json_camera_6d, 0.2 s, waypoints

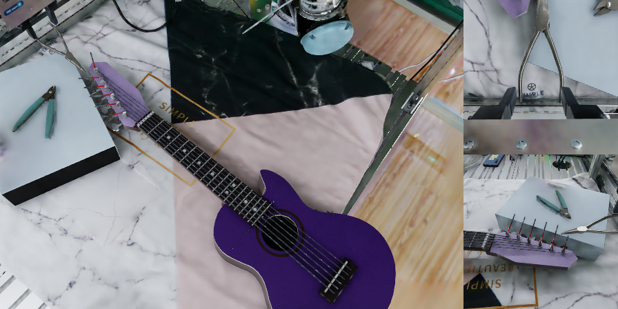R -394 -263 819, -8 44 90, -62 69 -39, 48. Camera 758, 6 -47 -88
{"arm": {"position": [-0.394, -0.263, 0.819], "rotation": [0.784, 0.583, -0.216, -0.616, 0.686, -0.386], "gripper": 0.048}}

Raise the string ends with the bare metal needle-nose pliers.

{"arm": {"position": [-0.411, -0.242, 0.820], "rotation": [0.819, 0.532, -0.214, -0.570, 0.717, -0.401], "gripper": 0.025}}
